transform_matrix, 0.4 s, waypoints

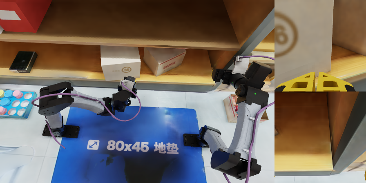R 272 -442 312, 85 1 -53, 2 -100 2, 93. L 267 11 182, 96 -27 -8, -27 -96 -3, 0. Camera -195 -33 914, 47 2 -88, 7 -100 2
right matrix: 0.529 0.017 0.848 0.272 0.022 -1.000 0.006 -0.442 0.848 0.016 -0.529 0.312; gripper: 0.093
left matrix: 0.073 -0.275 0.959 0.267 -0.047 -0.961 -0.272 0.011 0.996 -0.025 -0.083 0.182; gripper: 0.000

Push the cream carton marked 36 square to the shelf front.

right matrix: 0.528 0.017 0.849 0.272 0.022 -1.000 0.006 -0.442 0.849 0.016 -0.529 0.312
left matrix: 0.071 -0.250 0.966 0.270 -0.038 -0.968 -0.247 0.009 0.997 -0.019 -0.078 0.184
